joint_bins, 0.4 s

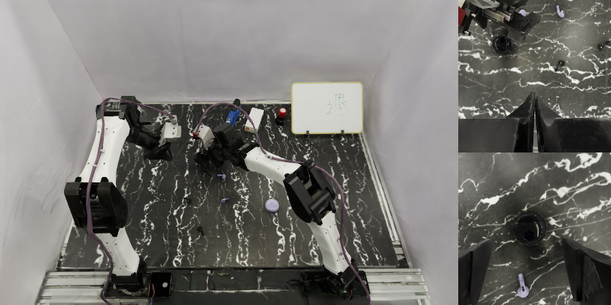R joints 40 131 99 -9 -18 -15, 425 107 63, 35 70 -62, 89 -45 0, 83. L joints 0 108 105 -88 44 89, 349 214 203, 1 -70 -72, -100 -1 0, 0. Camera -123 31 975, 53 -1 -84, -1 -100 0

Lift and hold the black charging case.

128 128 129 127 127 128 237 128 128 128 128 129 128 0
